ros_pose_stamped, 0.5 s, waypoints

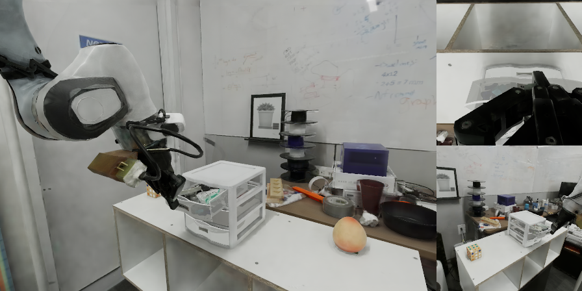R 517 -6 146, 34 0 -94, -2 100 -1, 0. Camera 222 -392 366, 76 63 -18, 63 -78 -3
pose: {position: {x: 0.5173, y: -0.0060, z: 0.1460}, orientation: {x: -0.010, y: 0.985, z: -0.004, w: 0.173}}
gripper: {position: 0.0001}

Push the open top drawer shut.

pose: {position: {x: 0.5713, y: -0.0059, z: 0.1400}, orientation: {x: -0.005, y: 0.985, z: -0.002, w: 0.174}}
gripper: {position: 0.0003}
